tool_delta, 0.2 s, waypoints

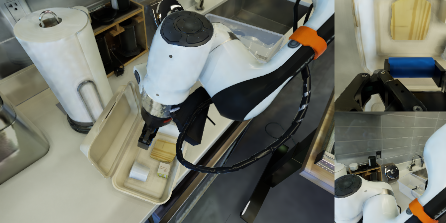R -51 479 280, -23 97 9, -32 1 -95, 60. Camera 555, 0 80 60, 100 0 0

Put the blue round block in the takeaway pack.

R499505542499499500459
